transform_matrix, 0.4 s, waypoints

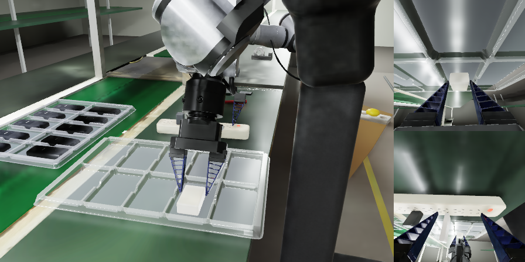R 238 -75 42, -3 37 -93, -100 -9 0, 103. L 201 278 25, -2 45 -89, -100 -5 0, 53. Camera 26 876 419, 25 -89 -39, -96 -27 0
right matrix: 0.085 -0.996 -0.031 0.238 -0.923 -0.090 0.375 -0.075 -0.376 -0.003 -0.927 0.042; gripper: 0.103
left matrix: 0.048 -0.999 -0.021 0.201 -0.889 -0.052 0.455 0.278 -0.455 -0.003 -0.890 0.025; gripper: 0.053

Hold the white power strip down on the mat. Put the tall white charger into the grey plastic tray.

right matrix: 0.084 -0.996 -0.033 0.237 -0.927 -0.090 0.365 -0.078 -0.366 0.000 -0.930 0.039
left matrix: 0.047 -0.999 -0.023 0.201 -0.894 -0.052 0.446 0.278 -0.446 -0.001 -0.895 0.029
